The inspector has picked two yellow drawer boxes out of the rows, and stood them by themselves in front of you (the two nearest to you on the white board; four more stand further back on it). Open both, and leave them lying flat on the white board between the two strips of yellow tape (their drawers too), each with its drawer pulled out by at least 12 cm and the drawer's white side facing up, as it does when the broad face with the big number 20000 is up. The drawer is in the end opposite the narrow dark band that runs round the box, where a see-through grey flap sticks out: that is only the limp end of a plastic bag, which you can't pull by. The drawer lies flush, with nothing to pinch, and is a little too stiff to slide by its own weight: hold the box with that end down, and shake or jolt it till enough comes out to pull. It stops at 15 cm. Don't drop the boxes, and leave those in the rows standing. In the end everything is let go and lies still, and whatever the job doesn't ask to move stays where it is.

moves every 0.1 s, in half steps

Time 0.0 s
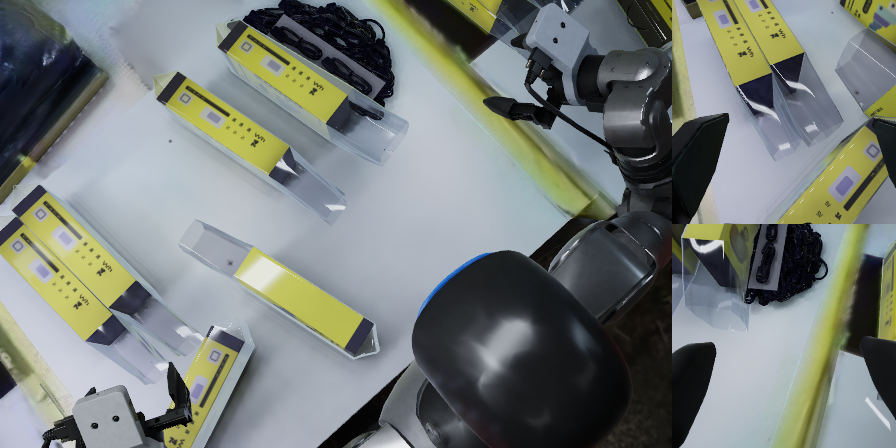C578 R544712341427561531543506590082e588707300 L444709250475561575594496534082e482704199

R463508485508474495500
R427518470518448490500
R401520455524430487500
R399518447525424485500
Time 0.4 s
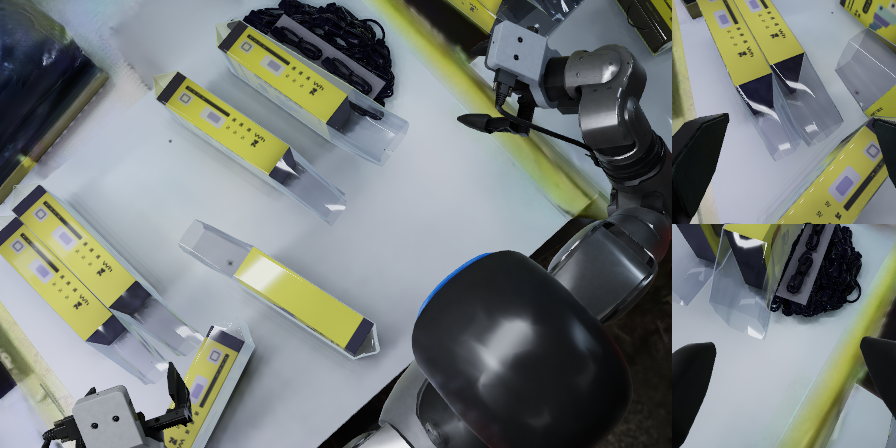C578 R533714336424563515516496599082e585707303 L444709250475561575594496534082e482704199

R405514441525424485500e486474538
R411514438526422483500e486464543
R416514431523422486500
R418514430522424487500
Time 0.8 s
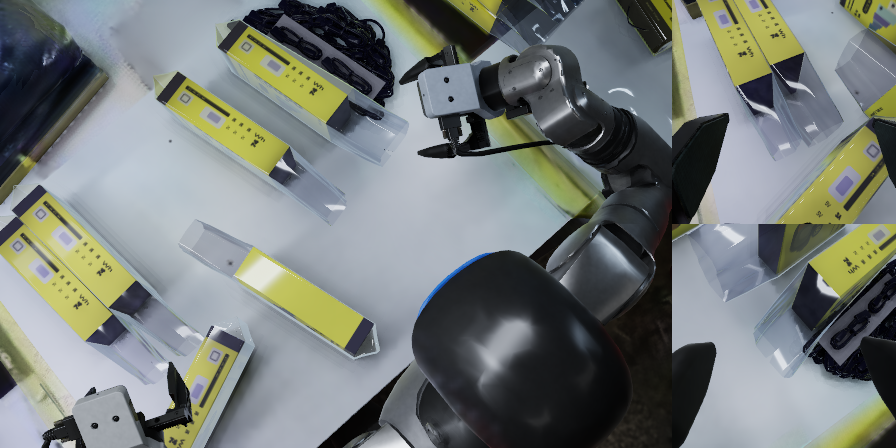C578 R517716326428569491470481593082e581702310 L444709250475561575594496534082e482704199

R429516427522426487500
R437518430523426486500
R445518428524424487500e446466540
R450518431525424485500e438464537
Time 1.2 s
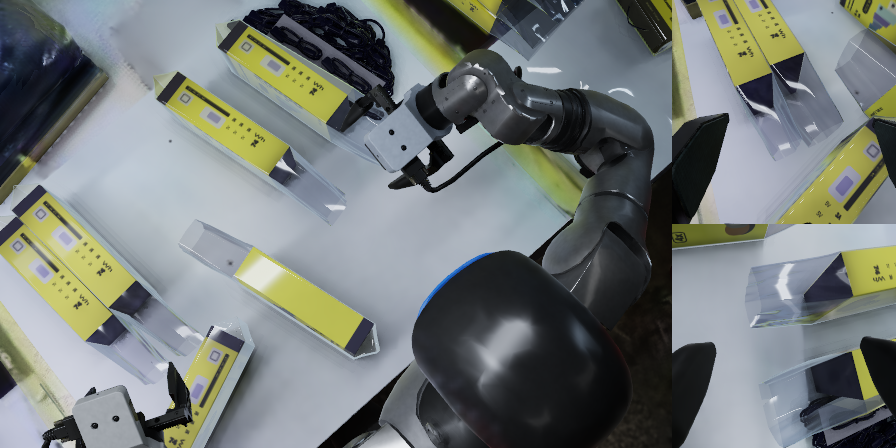C578 R505717314442577472431472567082e571698317 L444709250475561575594496534082e482704199

R456520429525426485500
R460518427523426486500
R467516431526426488500
R469512435528426489500e418468512
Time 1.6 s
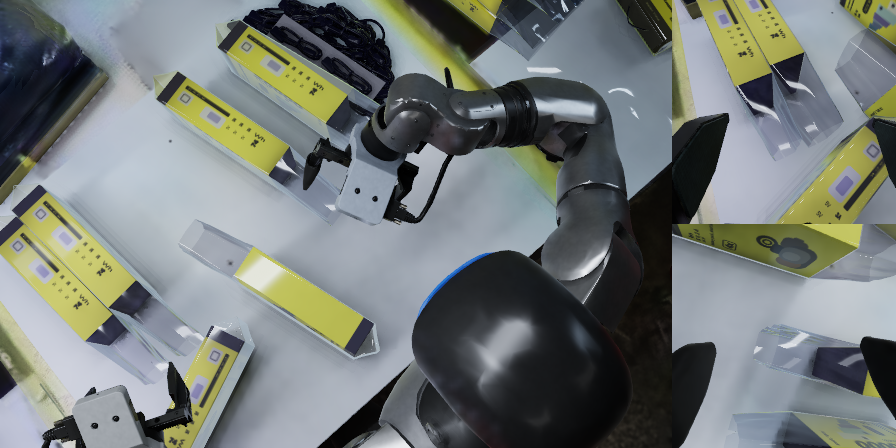C578 R497719301463585462408471525082e557694321 L444709250475561575594496534082e482704199

R471510436528426489500e416460508
R475510436529428487500
R480510432525426485500
R481506438529428487500
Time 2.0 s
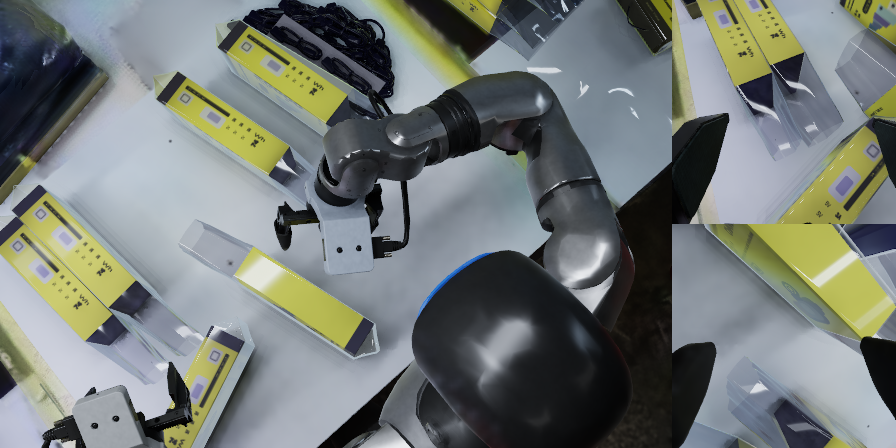C578 R492721289487593464405478477082e542688320 L444709250475561575594496534082e482704199

R482504445531430488500e412456471
R483506446532430489500e416452461
R491514453531436488500
R495520453526442488500
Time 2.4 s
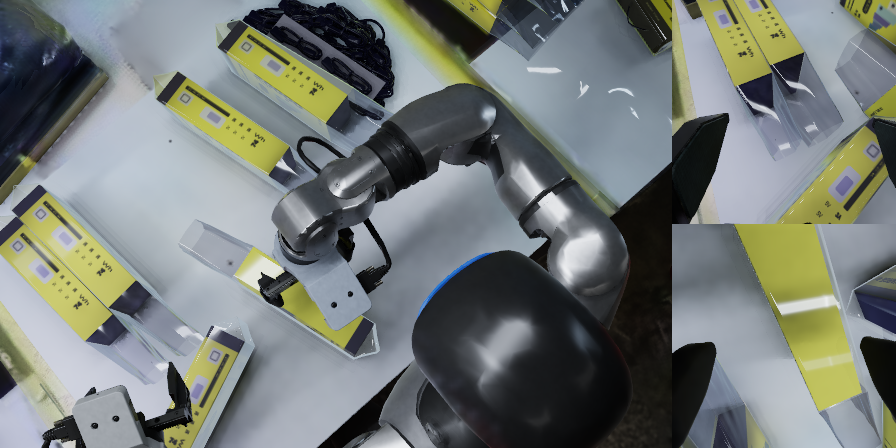C578 R490723278506598480422492438082e528682313 L444709250475561575594496534082e482704199

R495516469521456492500
R493512480516464496500
R495506492510480499500e482476483
R495498497506490501500e491478492
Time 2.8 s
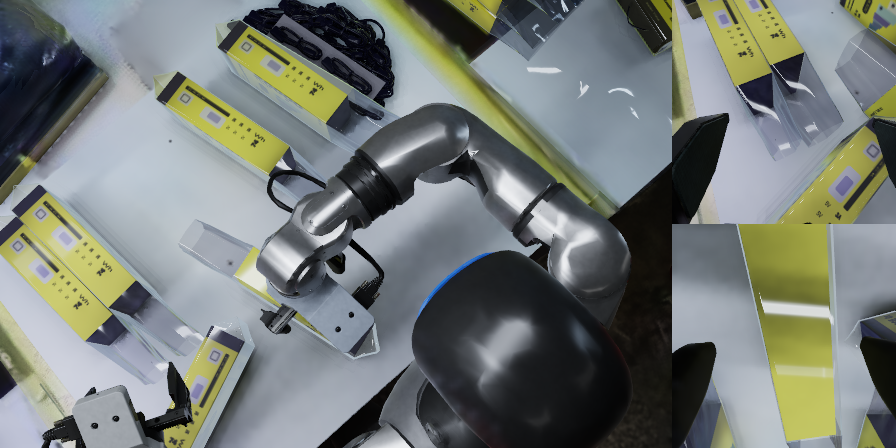C578 R490726275513599491436501423082e522681308 L444709250475561575594496534082e482704199

R494494499
R495492497
R493490496
R493490496
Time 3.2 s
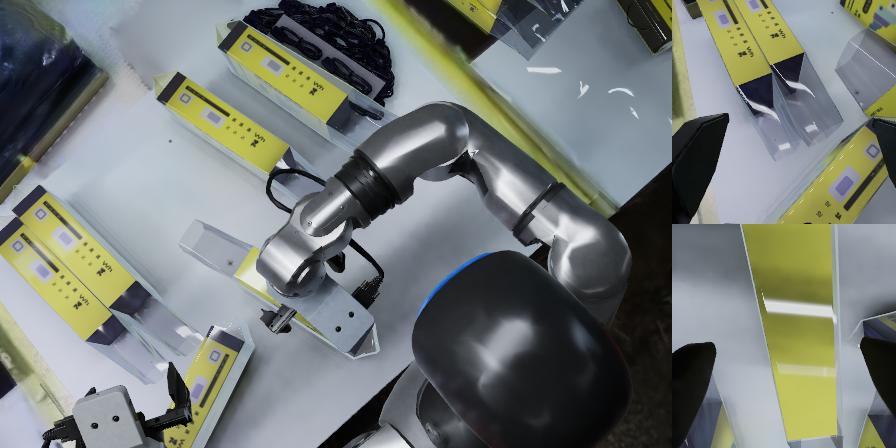C578 R490726275513599492436502423082e521679308 L444709250475561575594496534082e482704199

R495492497
R495494497
R497496498
hold
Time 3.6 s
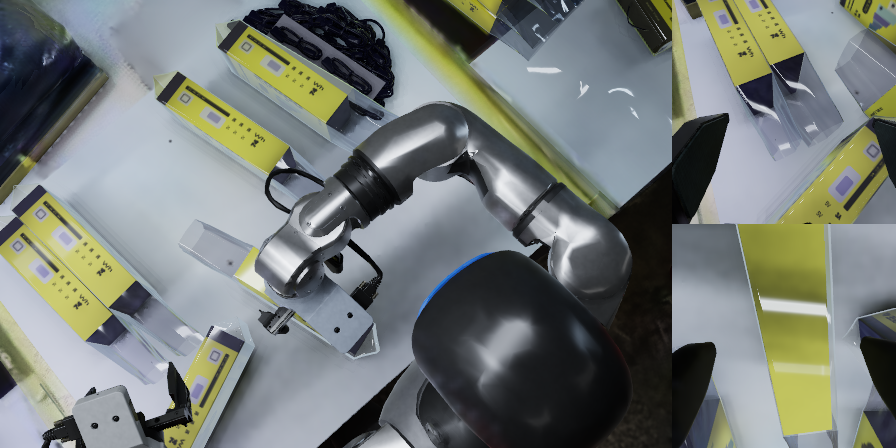C578 R489725275512599492436501423082e521679308 L444709250475561575594496534082e482704199

hold
hold
R499522497492494490500
R499544497485488482500
R501560498482484475500
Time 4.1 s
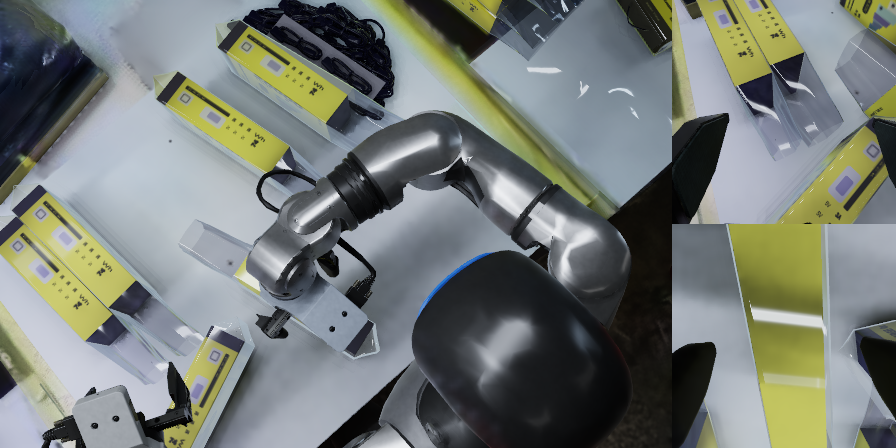C578 R489729273518597487440500420082e520682305 L444709250475561575594496534082e482704199

R501560503484484476500
R502548504487486478500e477516461
R503540507490490482500e480510460
R504530509494494487490
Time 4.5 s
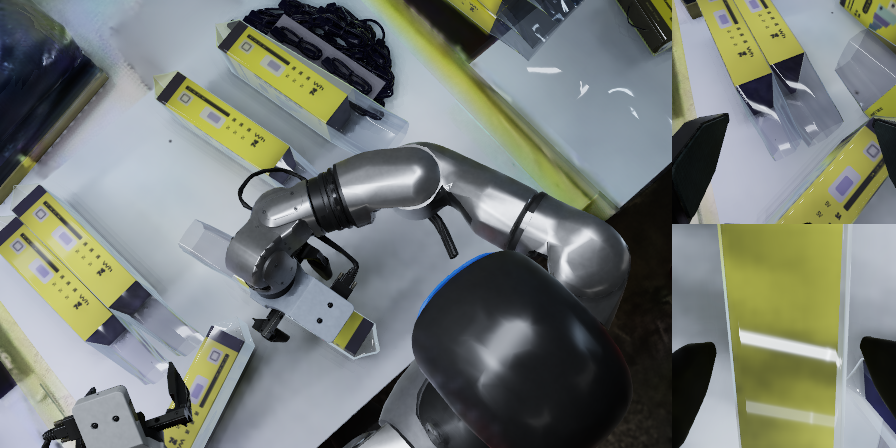C578 R488737273530593481447500415080e516686299 L444709250475561575594496534082e482704199

R503526507494496490490
R505516508497498493460
R505510508500498496460
R507506509502500497460
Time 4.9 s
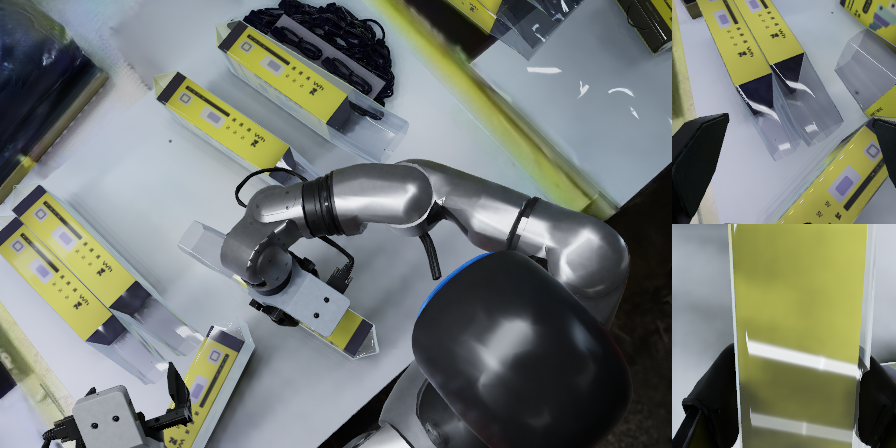C578 R488739273533592480448500414042e515687295 L444709250475561575594496534082e482704199

R503506502501502498460
R504506500501500498460
R503506502501502498460
R503504502
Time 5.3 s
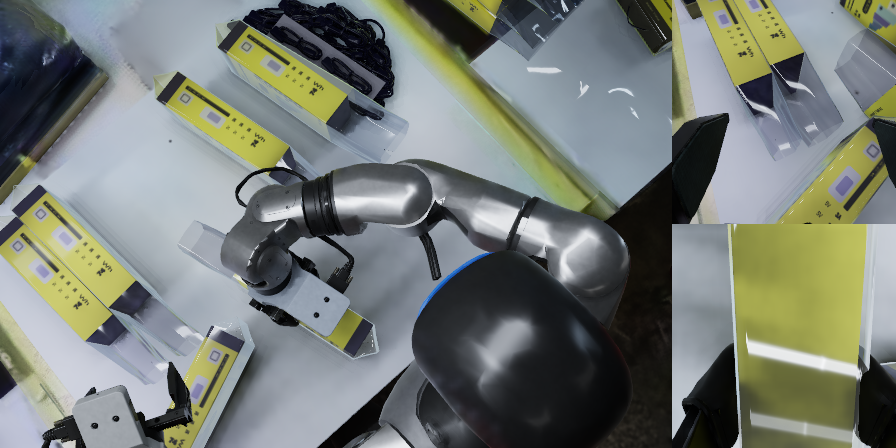C578 R488739273533592480448500414042e515687295 L444709250475561575594496534082e482704199

R503504502
R503504502
R503504502
R503504502
R503504502
R502504501
R503504499
R499488502488512504490
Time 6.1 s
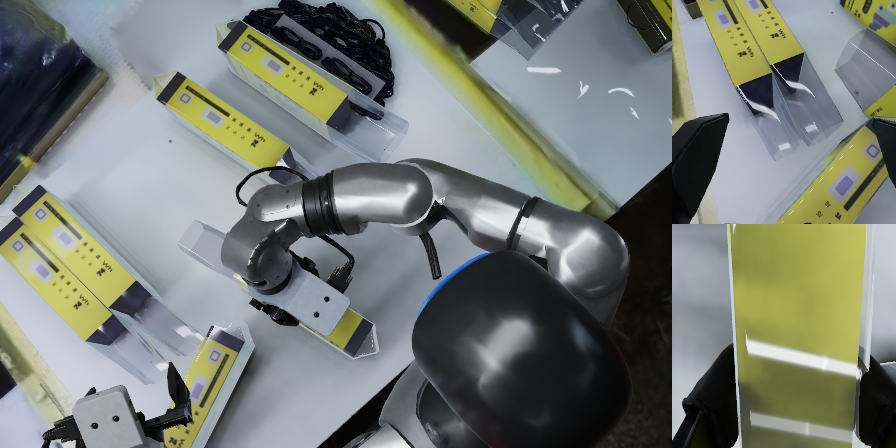C578 R488739274533592478447499415042e516687297 L444709250475561575594496534082e482704199

R496472502476524509490
R493452503467532513490
R488436493461534514490
R487424490460534513490e537462555
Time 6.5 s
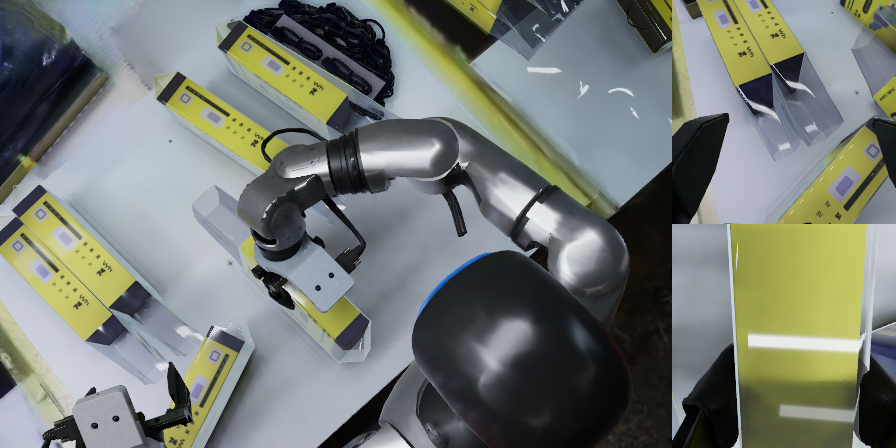C578 R488733277521588458431483430042e522685307 L444709250475561575594496534082e482704199

R488418493460534513490e539460549
R489414498461534511490
R490412497459534510490
R488402500460534513490
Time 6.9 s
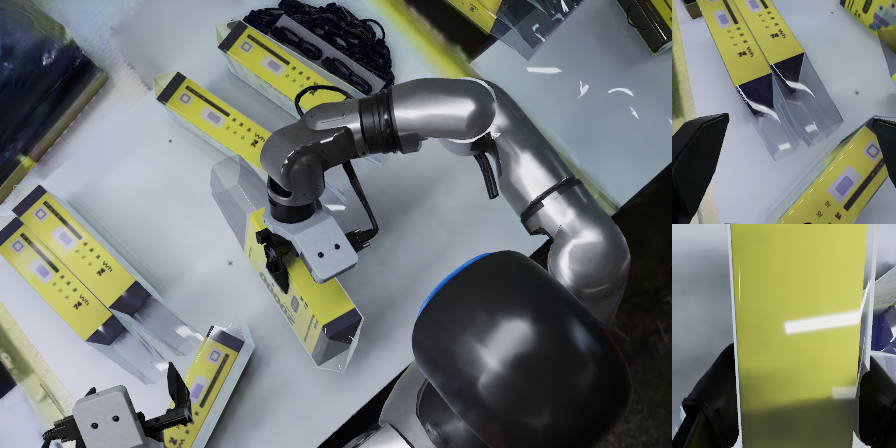C578 R487721279506578438418468453042e530680316 L444709250475561575594496534082e482704199

R487396502458534512490
R490394506458534512490
R491392507457534514490
R493388512457534514490
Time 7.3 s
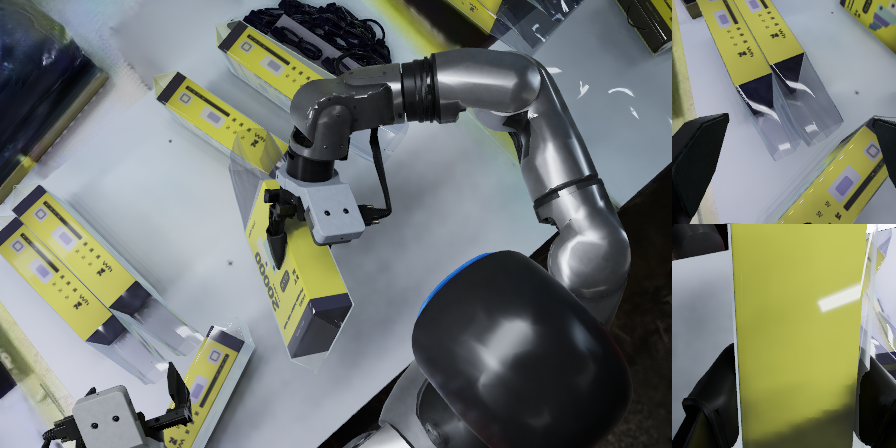C578 R487707283487563423411459481042e540676321 L444709250475561575594496534082e482704199

R496386514457534514490
R497384517457534514490
R499382521459534515490
R501382522459534515490
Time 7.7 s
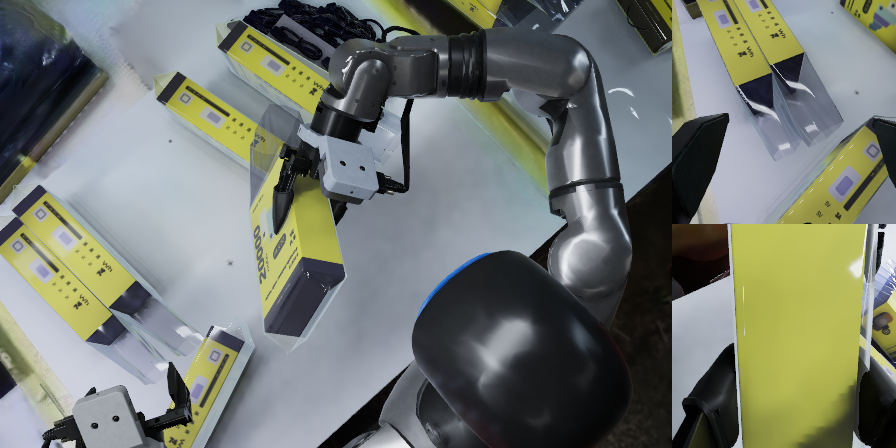C578 R487692288467544417411455512042e550673324 L444709250475561575594496534082e482704199

R503380523459534515490e555492505
R506382525459534515490e555492502
R507378527459534518490
R512376531461534519490
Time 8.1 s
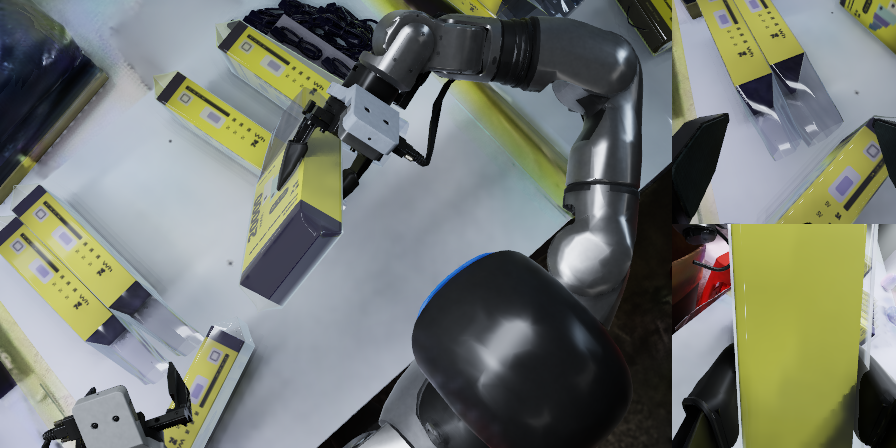C578 R489677293446524419419459542042e560671324 L444709250475561575594496534082e482704199

R514380532461534519490
R520384533462534517490
R522386537462534517490
R527388537462534517490
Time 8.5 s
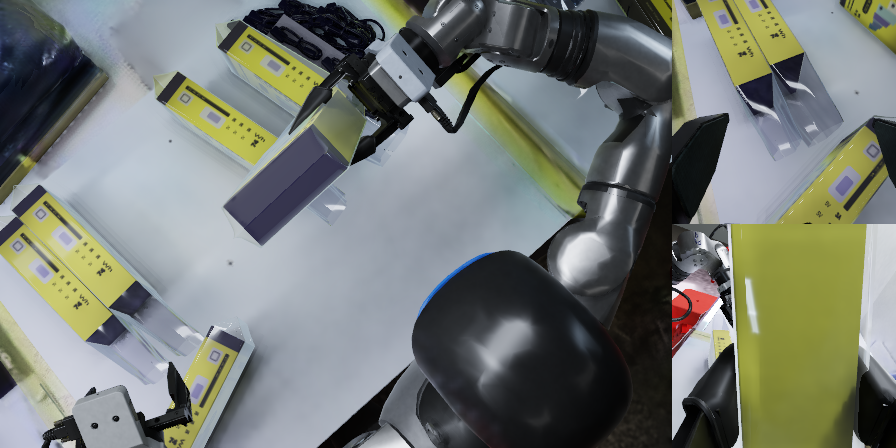C578 R492662301428505431433469568042e569667321 L444709250475561575594496534082e482704199

R530388539461534519490
R536390540463534520490
R540390542465534519490
R546392544465534519490
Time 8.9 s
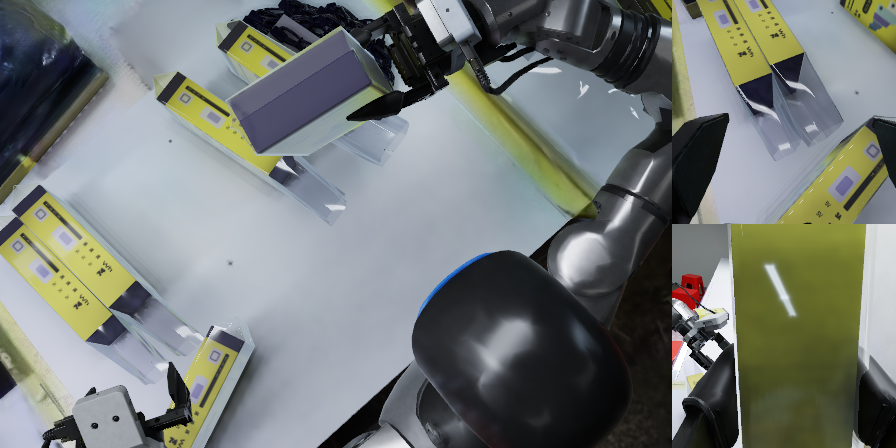C578 R497648309414489451452484587042e579664317 L444709250475561575594496534082e482704199

R551394547465534519490
R538518530478522517490
R528624503498508520490
R525482470517498526490
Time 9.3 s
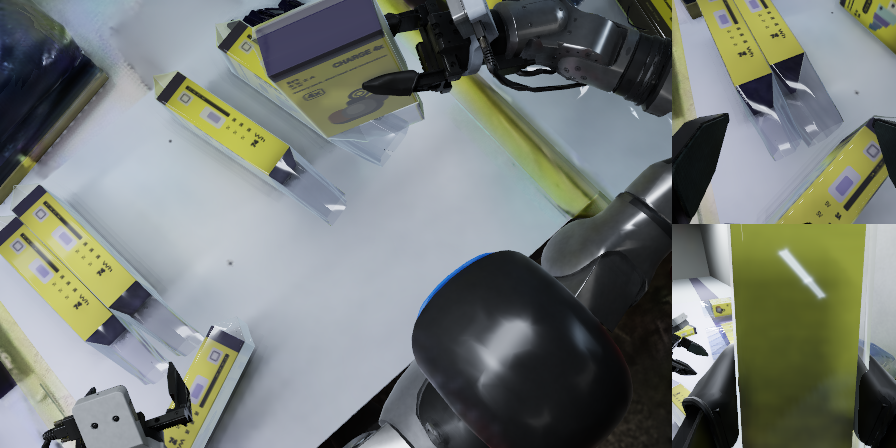C578 R501662318406485469468503595042e585666312 L444709250475561575594496534082e482704199

R516302454518486532490
R512388484512496523490e499536513
R514596504498504508490e518596506
R509548501507506497490
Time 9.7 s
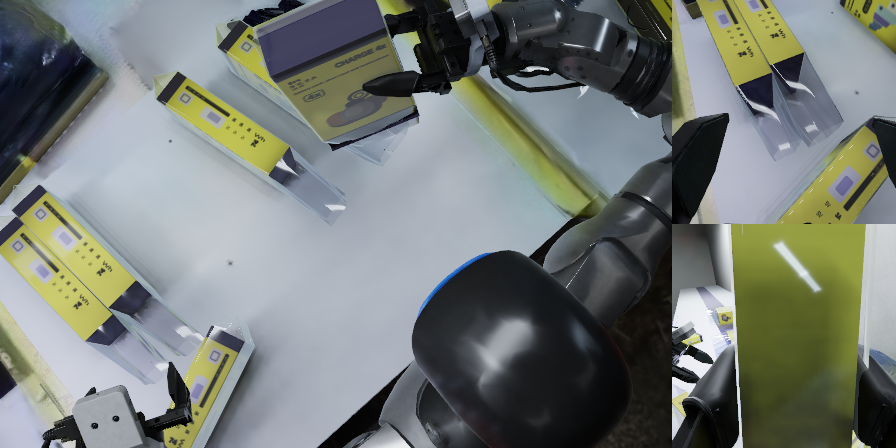C578 R501664318406484469468507594042e586672314 L444709250475561575594496534082e482704199

R515316463523492523490
R514360473525494532490e494438490
R508602507492500509490
R494578510496504488490
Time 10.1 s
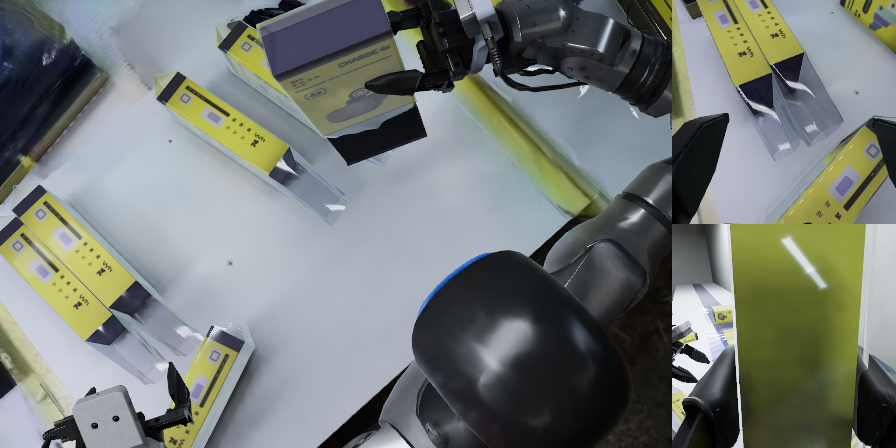C578 R501663318406485469468504595042e586670313 L444709250475561575594496534082e482704199

R513330463514490520490e461488526
R511360478522496534490e492484502
R507592500497498510490
R489626510496502479490
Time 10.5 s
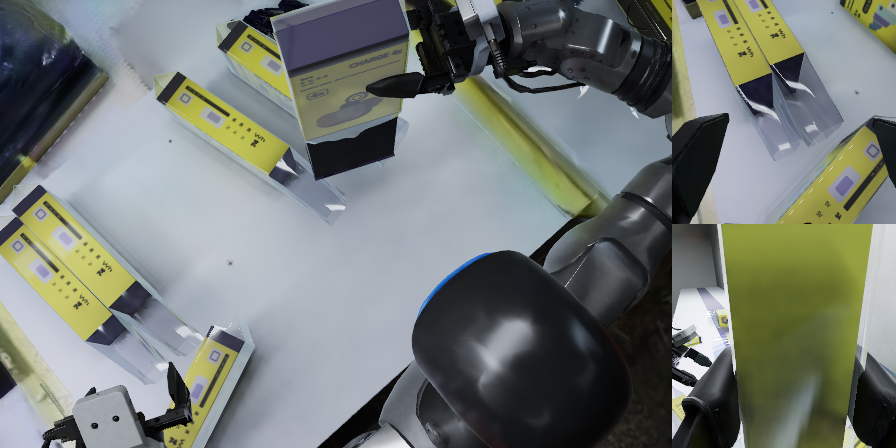C578 R501663317407484468467504594042e586671314 L444709250475561575594496534082e482704199

R512414472514494515490e492486502
R511328481523496535490e484462504
R508424498503500514490
R499502509
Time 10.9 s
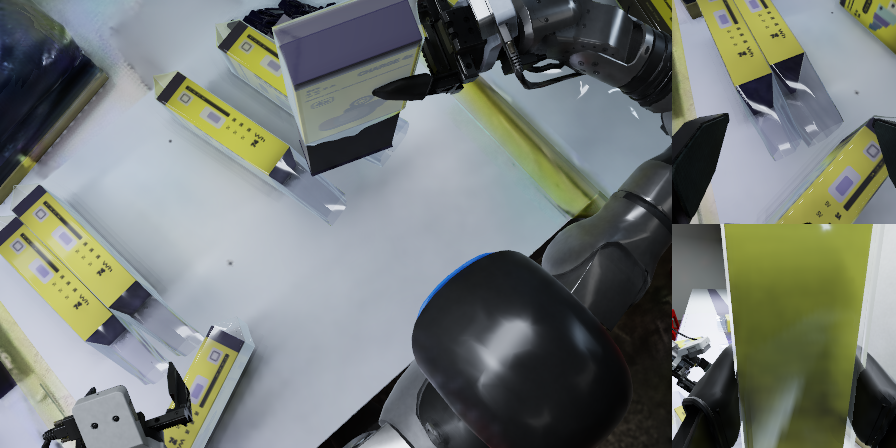C578 R502649314410479463463494593042e585670314 L444709250475561575594496534082e482704199

R504488505
R508472502504502512490
R507472500504502512490
R505474499504500509490
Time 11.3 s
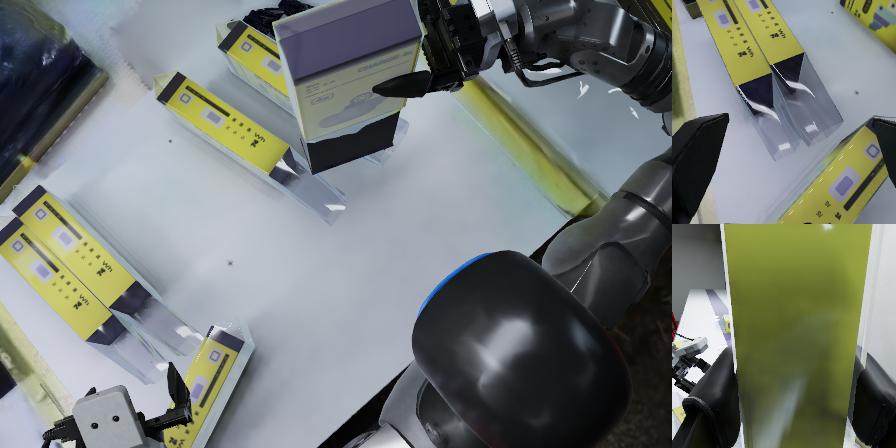C578 R502647314410477464464493593042e585669314 L444709250475561575594496534082e482704199

R504486498
R502496501
hold
hold
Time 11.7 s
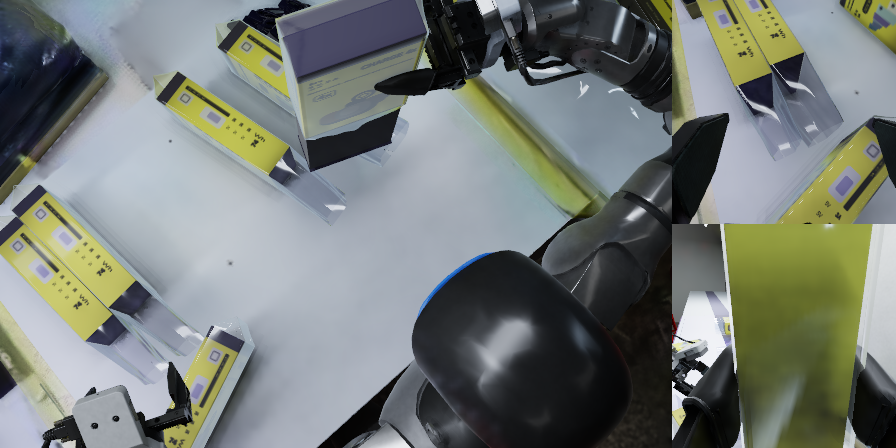C578 R502646314410476464464493593042e585669314 L444709250475561575594496534082e482704199

hold
R472530485511508493490
R443560471524518484490
R433582464530522474490
R440592471529526466490
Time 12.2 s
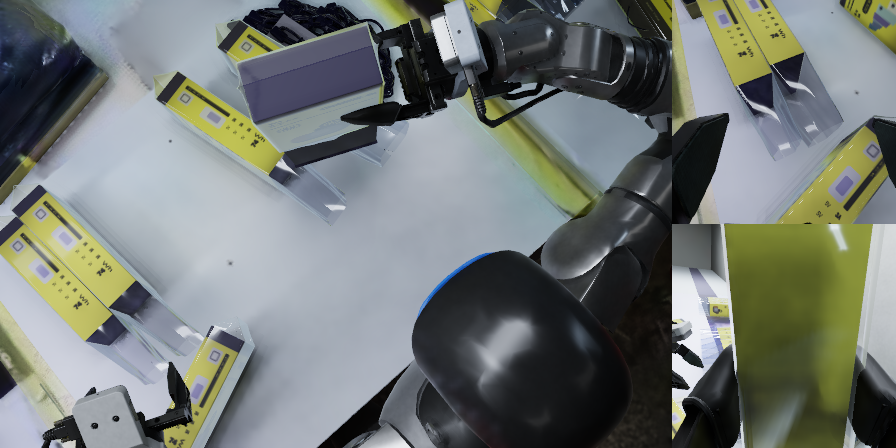C578 R495652309406487469471482594042e581670317 L444709250475561575594496534082e482704199

R455586482530528465490
R464576486532526466490
R474572494532524466490
R478572498534524467490
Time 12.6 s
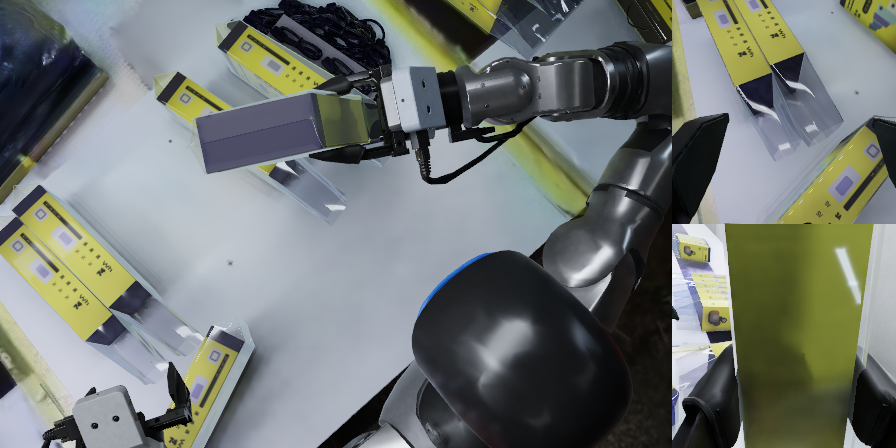C578 R489662304402508480478470593042e575670320 L444709250475561575594496534082e482704199

R484572507537524466490
R489570510538524467490
R491574518537524469490
R492580521537524469490
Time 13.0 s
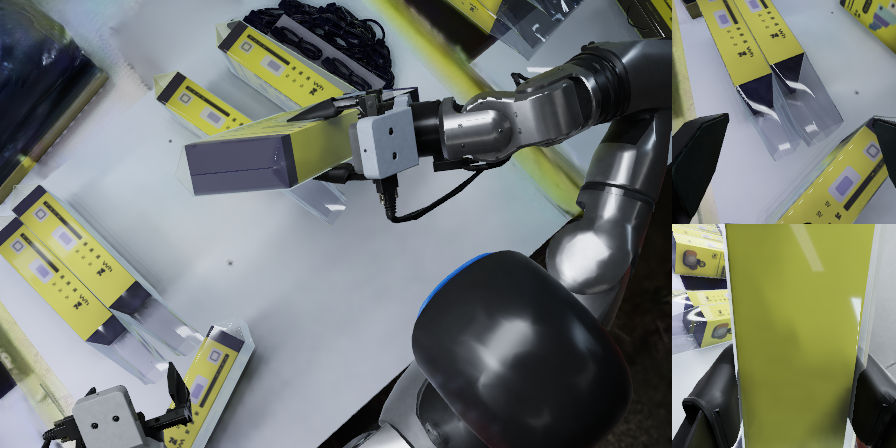C578 R487672304404528494481454587042e568668322 L444709250475561575594496534082e482704199

R495582525541522471490
R495582527546522474490
R499588530548520475490e444516508
R502592527549518476490
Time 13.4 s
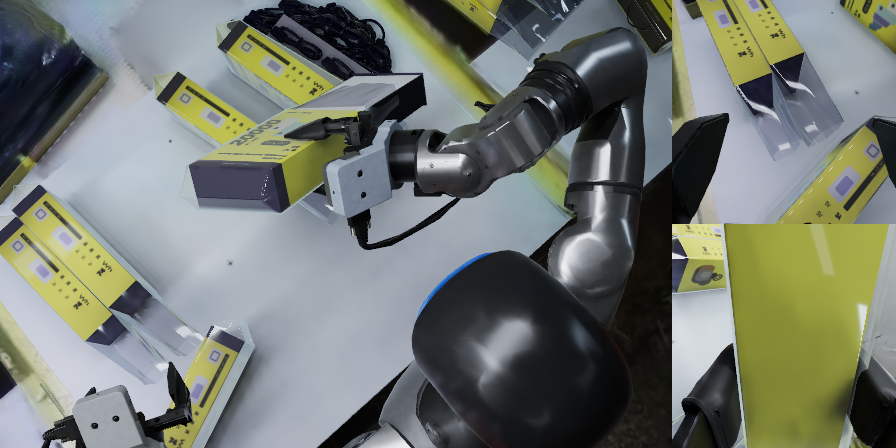C578 R486686305409541509481439577042e558669324 L444709250475561575594496534082e482704199

R514604523550514479490
R526616518551512477490
R534626502546506478490
R534626490542502481490
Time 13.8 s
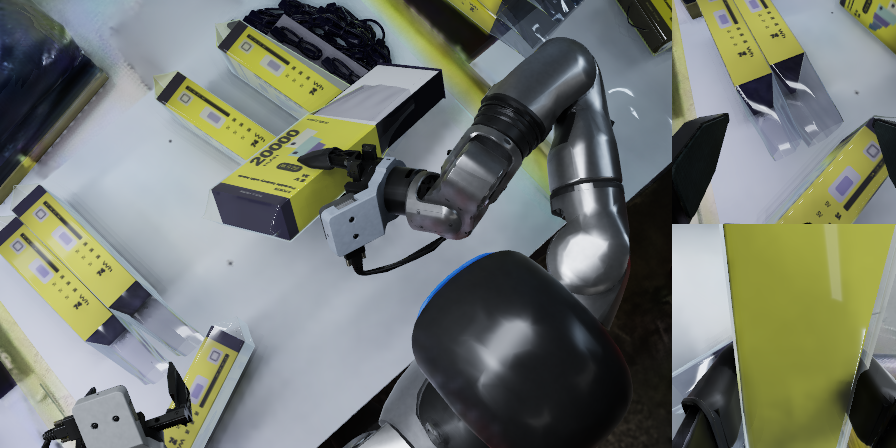C578 R490706305416549524476427564042e549678323 L444709250475561575594496534082e482704199

R531628483539498481490
R527626479537494480490
R518632490537496473490
R509630493536498470490
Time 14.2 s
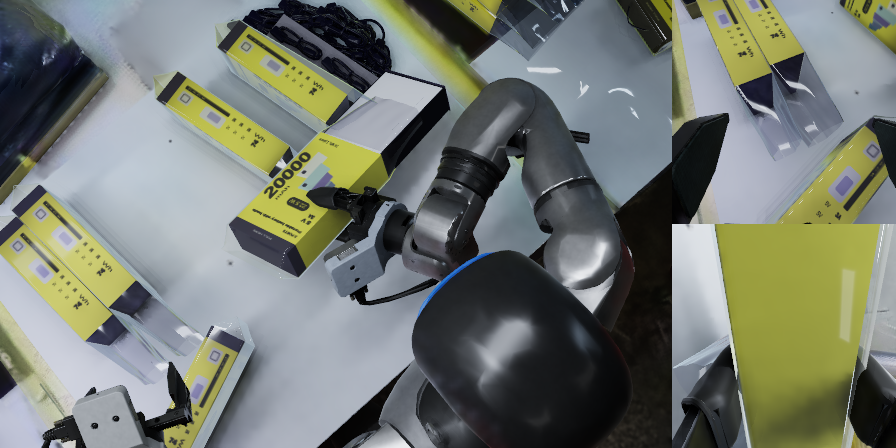C578 R491724301419548533471418549043e541692319 L444709250475561575594496534082e482704199

R504608498530498474490
R504588500522498478490
R511566502514498485490
R512556496507496488490
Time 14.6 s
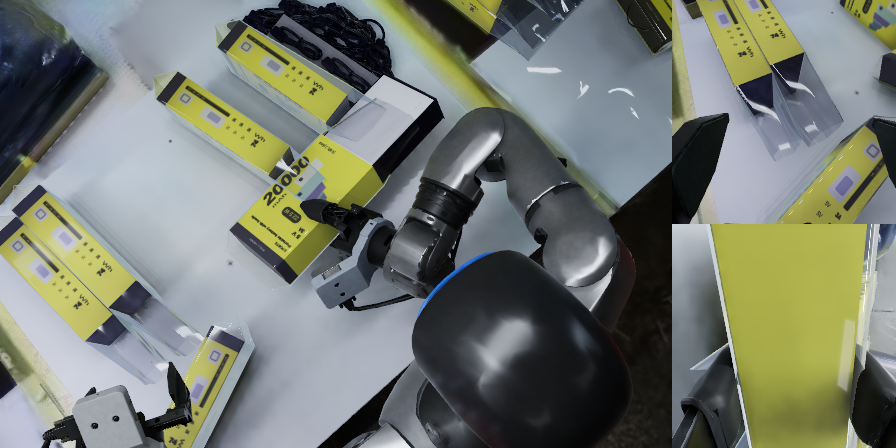C578 R489735302423548541466414538043e537698314 L444709250475561575594496534082e482704199

R516540493502496489490
R516532489497494489490
R521528489497496486490
R521528489497496486490
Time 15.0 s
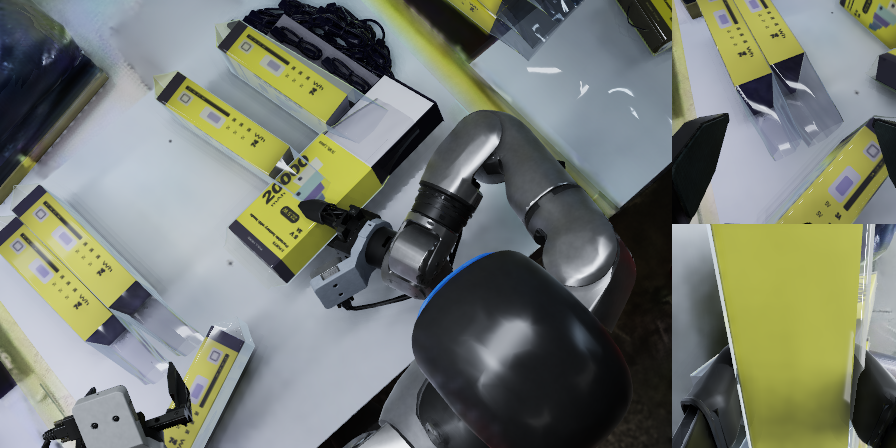C578 R488736302422547541467413537043e537699314 L444709250475561575594496534082e482704199

R521528489497496486490
R521528489497496486490
R521526489497496486490
R521526489497494486490
R517508487501498487490
R515488486504500486490
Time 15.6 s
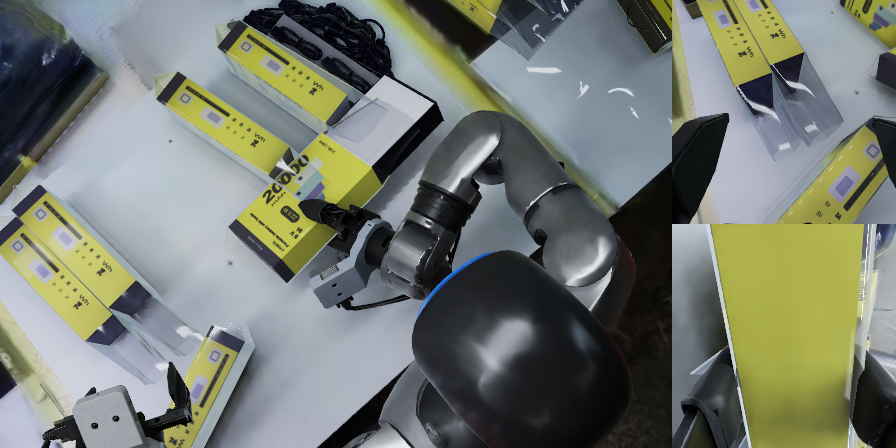C578 R489736302424548543466414538043e537699314 L444709250475561575594496534082e482704199

R521488480494496478490
R525494473483488474490
R525506466475484471490e490456517
R525516462472484469490e488452516
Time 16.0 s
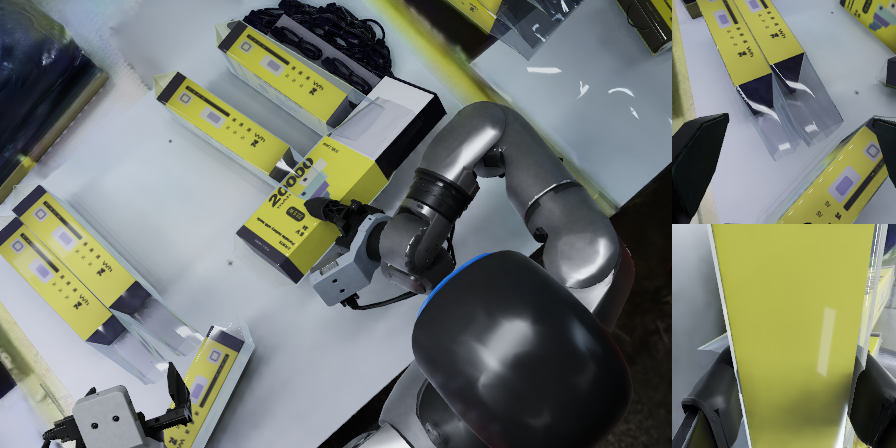C578 R491733302430560538456421543043e536695315 L444709250475561575594496534082e482704199

R526526460469484465490
R528532456467486462490
R527528458462488459490
R529526459459490455490e497458510
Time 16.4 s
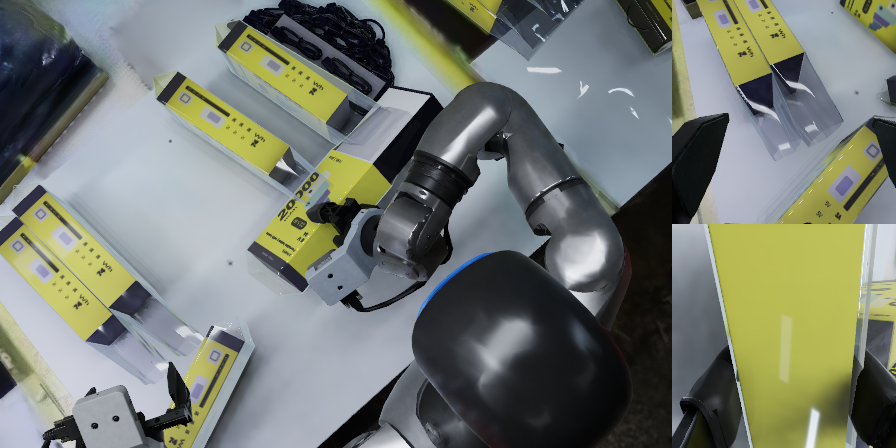C578 R493736298442579522441441555043e535687317 L444709250475561575594496534082e482704199

R523518469463492457490e498452508
R510506487472492465460
R511510490471494462460
R510510492471496462460
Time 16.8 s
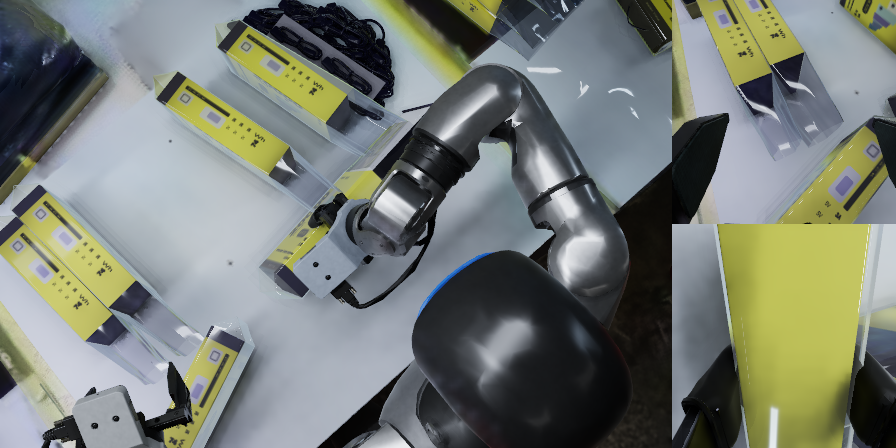C578 R494736295460592504430467563042e535680319 L444709250475561575594496534082e482704199

R510512494471496462490
R509514501473496463490
R510516503477496465490
R511520504478496466490
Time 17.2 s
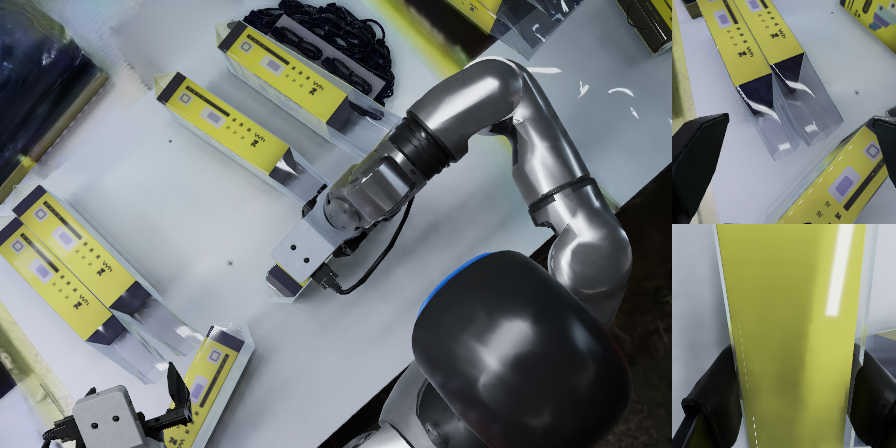C578 R493737295477596487425491566043e534675318 L444709250475561575594496534082e482704199

R514518504488496477490
R517514503498496485490
R520512502503496490490
R520512502503498490490
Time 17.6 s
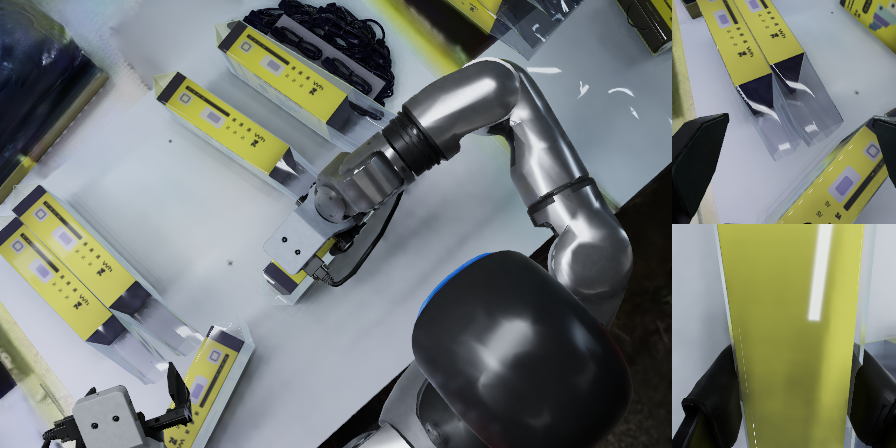C578 R492737295481597482425498566042e533674318 L444709250475561575594496534082e482704199

R520512502503498490490
R520512502503498490490
R518512501503498490490
R515510502502498492490
R517510503502500492490
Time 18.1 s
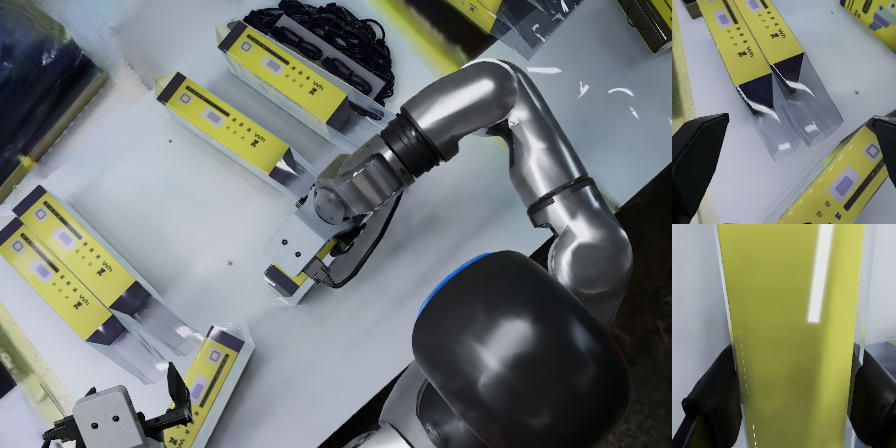C578 R492737295482597483424498565042e533674318 L444709250475561575594496534082e482704199

R516510505501500494490
R516510505501500494490
R508506502500496496540 L523516535495520501500
R498500499497494498540 L546532572487538502500
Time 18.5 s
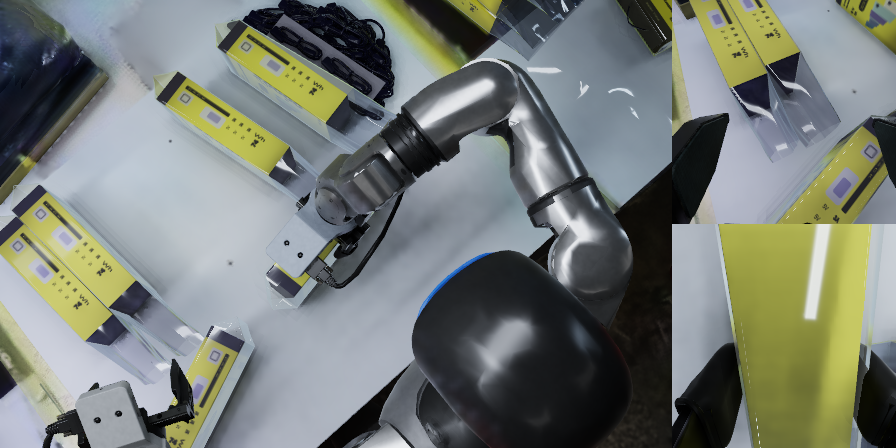C578 R494738294485597481423501564057e533674318 L446710253479562576596497529082e481704201

R495498501497494501535 L568540597483552501500
R485494502500496507515 L578544600481554500500
R507494527496498511500 L588544595478556501500
R524492549491500515500 L594544589477556500500
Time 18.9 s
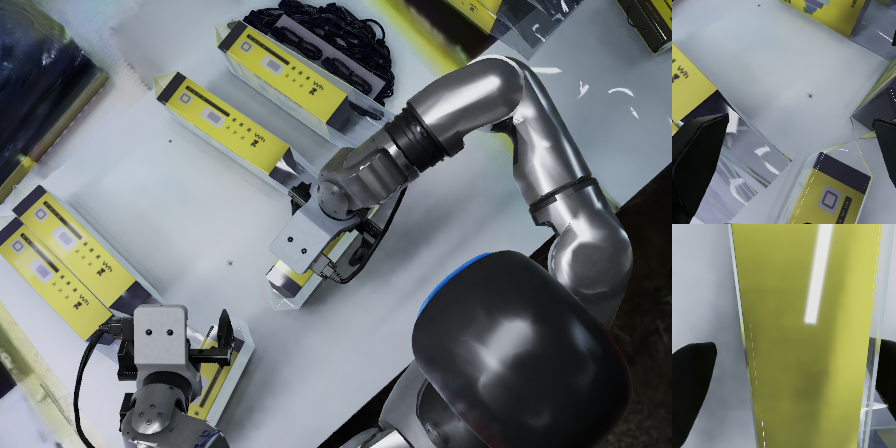C578 R495738297484596477423502564081e536674319 L458716270500569573600501498082e474704209

R539494560486500520500 L599542576474556501500
R540496550483494520500 L601542565473556502500
R539496551482494522500 L601542546472556504500
R538498553482494522500 L598544531472556504500
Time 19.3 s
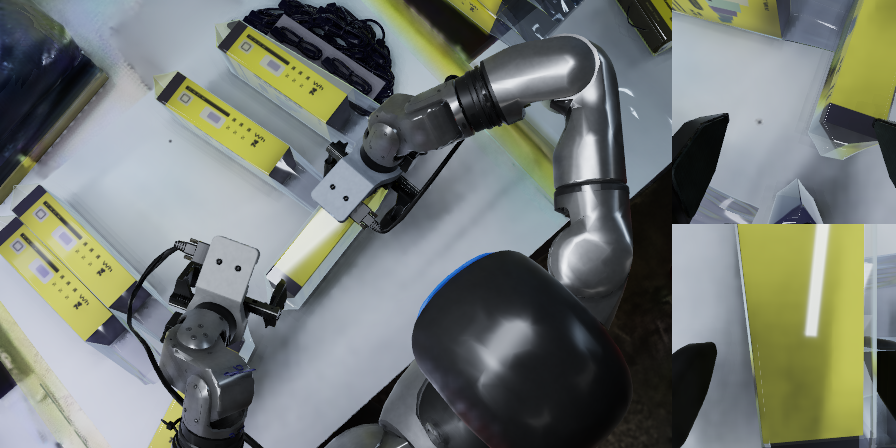C578 R504738307475591466424503565081e553674324 L474721282520578559594502465082e468702221

R536500552483494520500 L586564524474550505500
R535502554486496520500 L574580524477546507500
R530502548489496519500e548520494 L553580525484536507500e498500538
R525502543490496517500e536522494 L531568526490526508500e499500532
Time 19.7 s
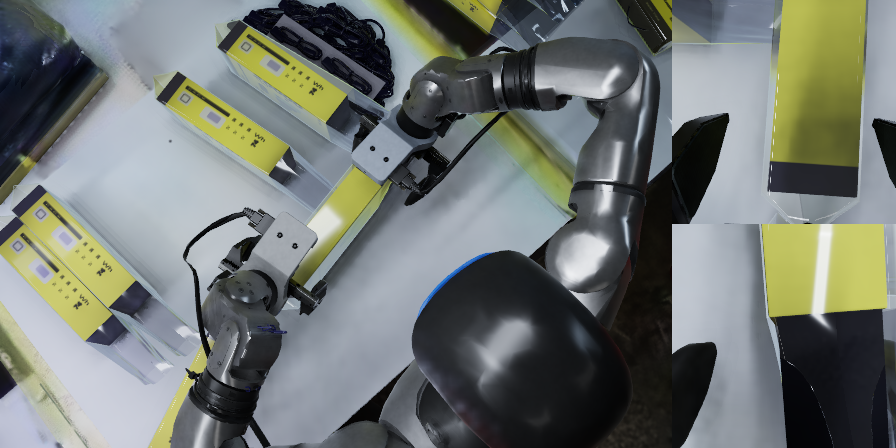C578 R512740315468584456423504563081e564676324 L485733287530586543582500443082e467702229

R512496535495496516489 L521552520493518503491
R504490533498498515489 L518538517496514502491
R501494522499500509460 L505518515500508504460
R499496513501502505460 L500504512502504504460
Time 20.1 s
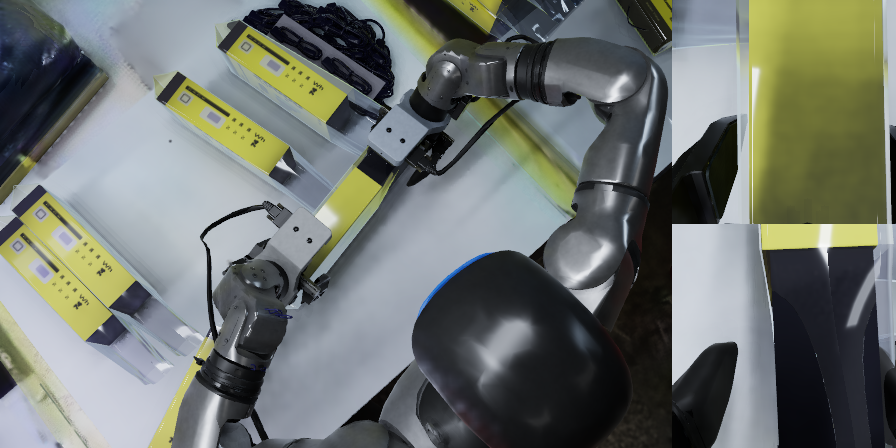C578 R514739319464581453422501562049e567678323 L488740288532587537578498437052e467702232

R496496507502502504460 L498496508503500502460
R499498502500500500461 L500494507503500502460
R500498500500500500464 L500492507503500502460
R500498500500500500464 L500494507503500502460
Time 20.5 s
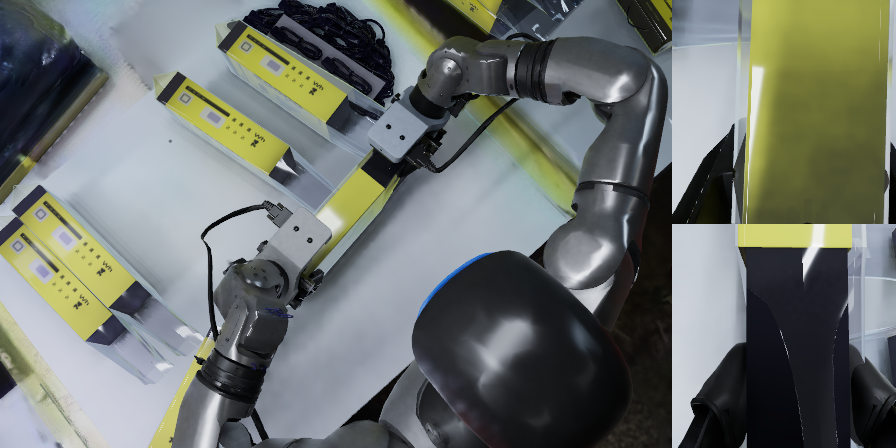C578 R514739320463581454422500562037e567678323 L488740288532587537578498438042e467702232

R498498499500500500464 L500494507
R506498510 L495494504
R514498520 L493494500
R520498526 L492494498
